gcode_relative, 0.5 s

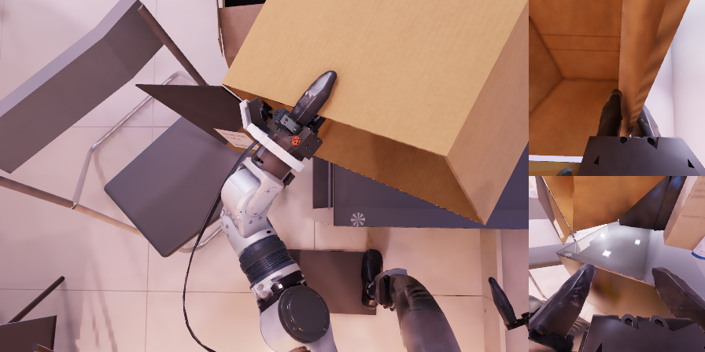R 196 -225 101, 90 36 -25, 38 -93 0, 79. L 455 147 374, 78 -60 17, 23 53 82, 4. Camera 299 208 846, 9 4 -100, 3 -100 -3

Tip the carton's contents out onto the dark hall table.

T2 G91 G1 X-19.4 Y-47.5 Z-9.6 A-3.6 B-4.3 C-5.8 S0.0
